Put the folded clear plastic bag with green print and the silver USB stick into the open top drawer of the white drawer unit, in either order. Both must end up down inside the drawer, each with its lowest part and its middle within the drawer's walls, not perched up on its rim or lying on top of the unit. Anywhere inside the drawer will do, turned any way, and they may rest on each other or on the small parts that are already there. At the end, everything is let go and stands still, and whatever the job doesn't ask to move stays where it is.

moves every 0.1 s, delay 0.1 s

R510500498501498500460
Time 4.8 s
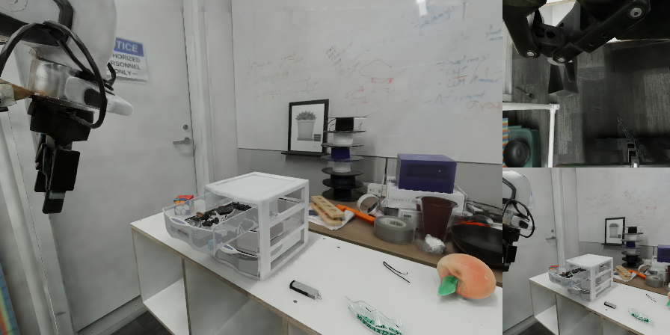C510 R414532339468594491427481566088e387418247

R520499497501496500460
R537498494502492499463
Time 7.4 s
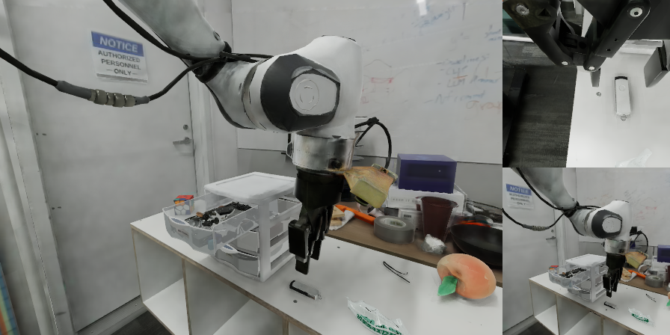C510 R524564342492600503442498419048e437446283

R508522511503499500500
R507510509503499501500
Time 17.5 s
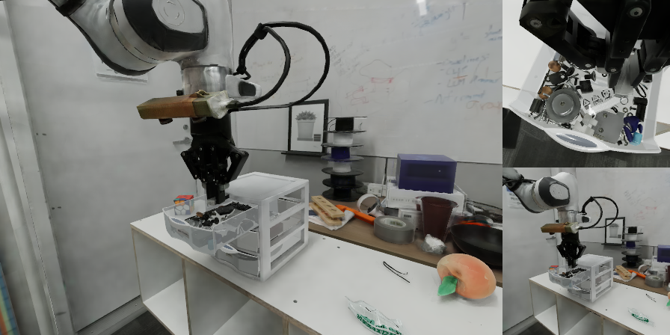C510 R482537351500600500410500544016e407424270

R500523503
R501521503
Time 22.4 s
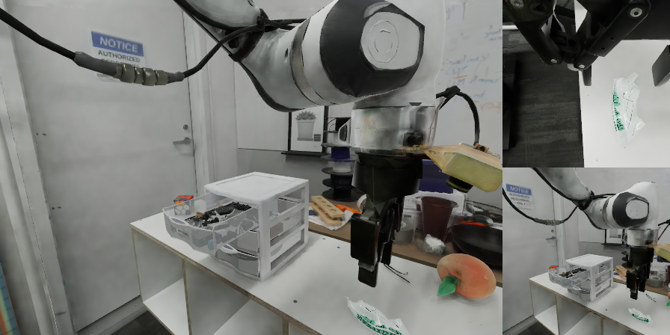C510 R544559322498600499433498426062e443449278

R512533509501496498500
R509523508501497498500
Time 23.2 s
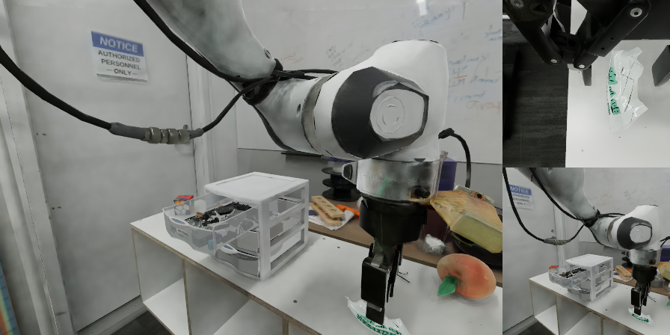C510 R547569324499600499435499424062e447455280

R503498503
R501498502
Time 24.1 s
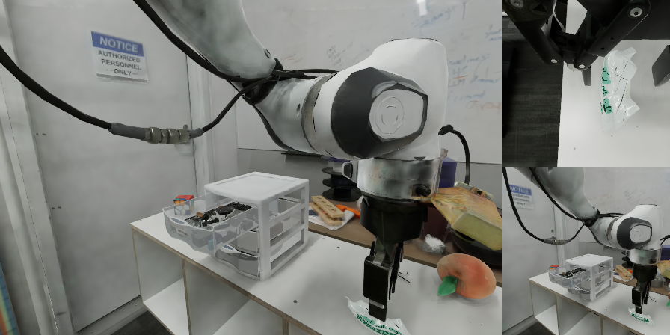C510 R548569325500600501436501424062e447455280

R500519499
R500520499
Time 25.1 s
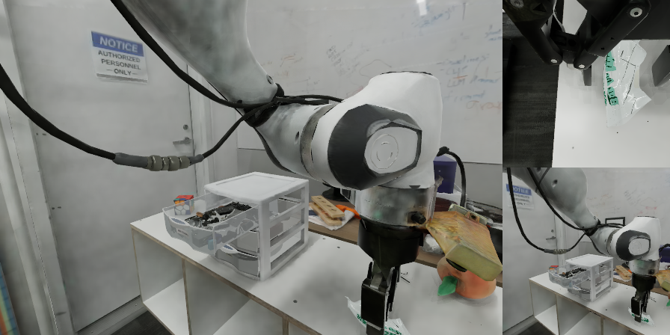C510 R547578325500600500436500423062e449459282

R501506499
R501504499
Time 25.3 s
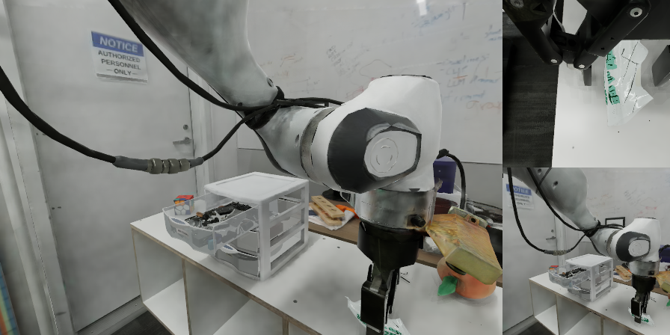C510 R547578325500600500436500424062e449459282

R501504499500500500460
R501504499500500500460
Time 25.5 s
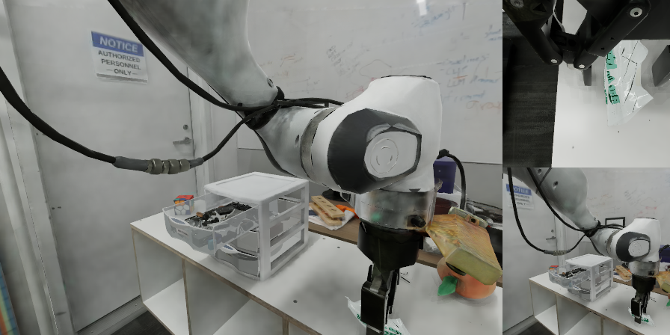C510 R547578325500600500436500424059e449459282

R501503499500500500460
R501502500500500500460
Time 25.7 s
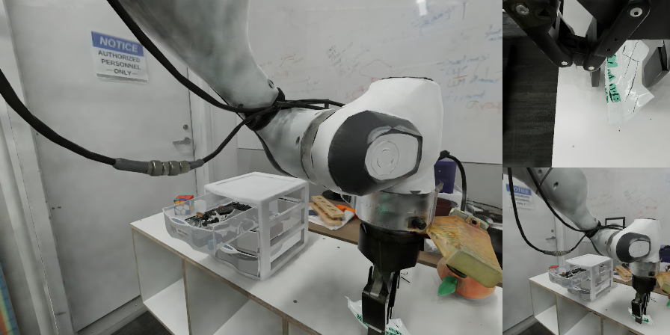C510 R548579324500600500436500424038e449459281

R501500500500500500462
R500501501500500500468
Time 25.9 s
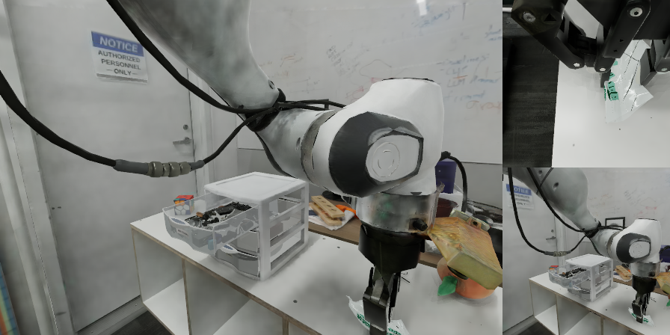C510 R548579324500600500435501424032e449459281

R500501501500500500468
R500501501500500500468
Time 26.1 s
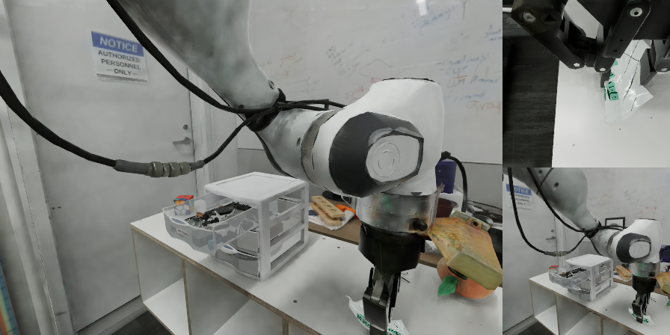C510 R548579324500600501436501424032e449459281

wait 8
R500490500
R500479500
R499462500
R496446499
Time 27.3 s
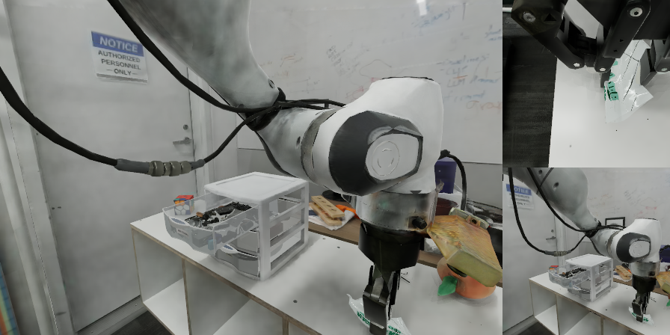C510 R548578325501600501436501423032e449459281

R484429500
R474418501498500502490
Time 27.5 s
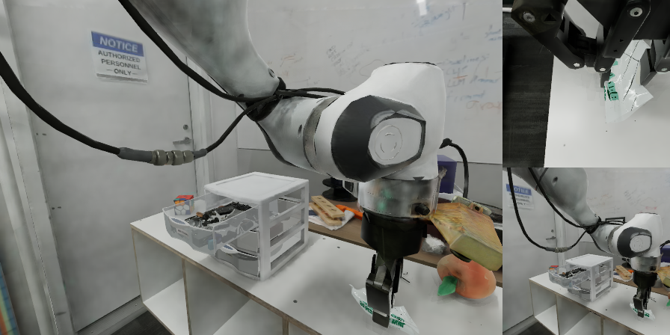C510 R549572326502600502436503423032e448457281

R457416505497499502490
R442420507497499502490
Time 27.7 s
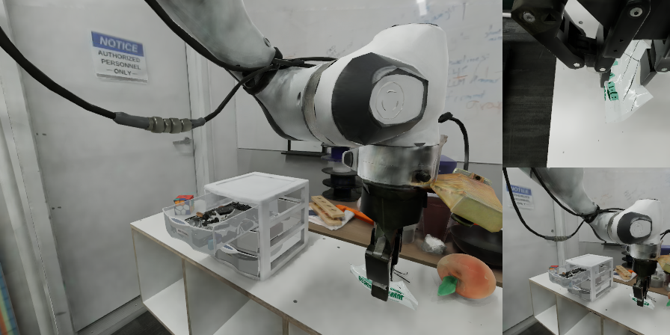C510 R548562328502600503436503423032e445453279

R428429508496500502490
R420437508496500502490
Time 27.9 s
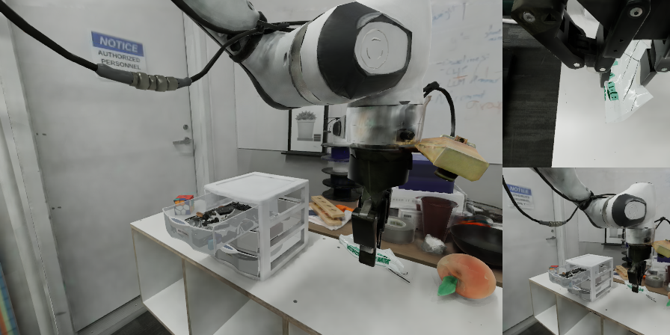C510 R541548333501600504438504422032e439445278

R415443507496500501490
R413447506496500501490
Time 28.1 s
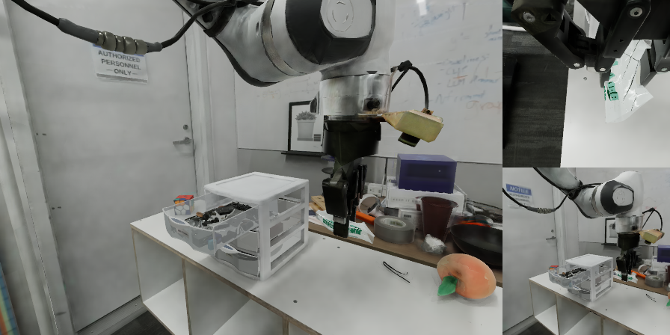C510 R534542336501600503438503421032e434440277

R411454506496501501490
R409461506496501501490
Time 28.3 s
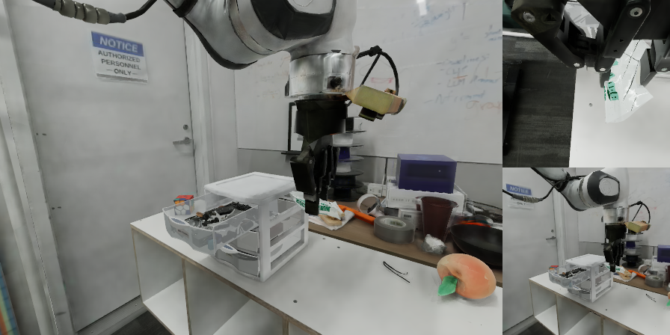C510 R521533342500600503439503421032e425433274

R408474507496501500490
R408485508496501500490
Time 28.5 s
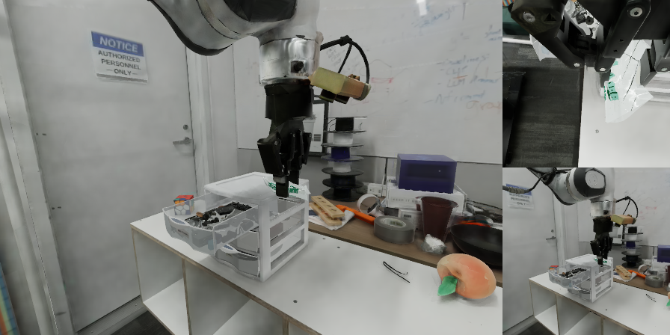C510 R512529345500600503440502420032e420430273

R415495506496501500490
R423501505497501499490
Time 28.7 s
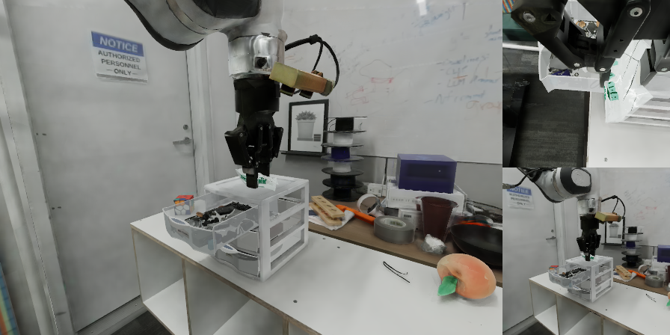C510 R496527351499600502440501420032e414426270

R438507501498501498490
R449510498498502498490
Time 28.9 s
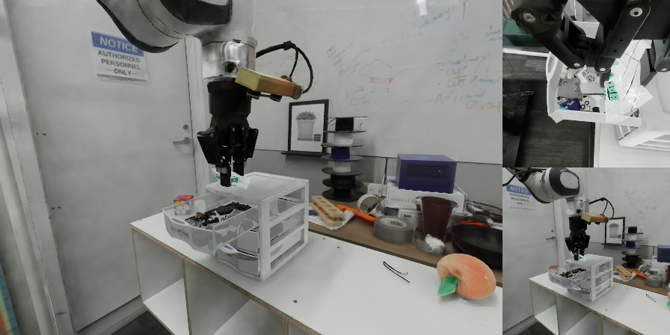C510 R486528354498600501441500419032e410425269

R465512492498502498490
R477513489498502497490
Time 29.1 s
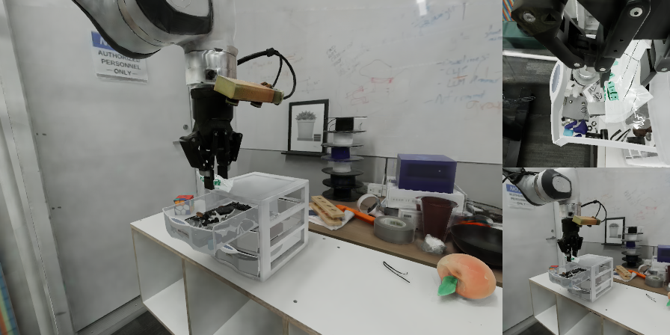C510 R480530356498600501441500419032e409424269

R487508486498502497490
R492503485499502497490
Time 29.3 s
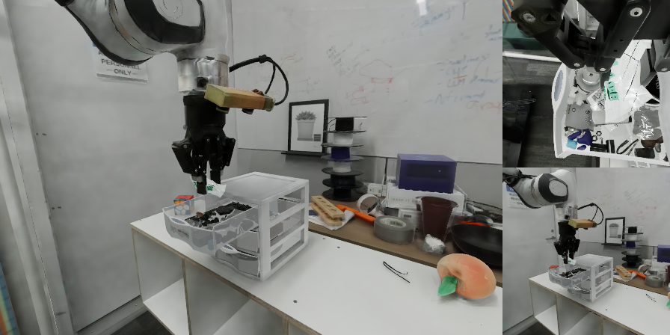C510 R479533356498600501441500419032e408424269

R494498486499502498490
R495496487499502498490
